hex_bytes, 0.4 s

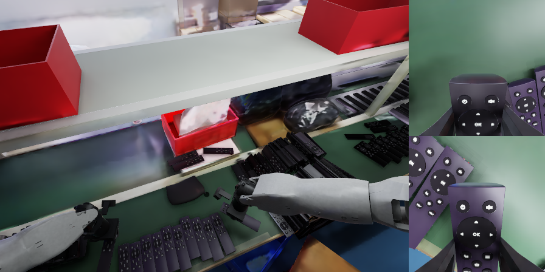R 130 822 338, -10 99 4, 49 1 87, 41. L -350 819 251, 4 100 7, 100 -4 3, 42. Base. Camera 906, 0 73 69, 100 0 0

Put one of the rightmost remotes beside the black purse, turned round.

7EE8908227F385547DFFF8138FE83C7A187FAE2FFF800800800
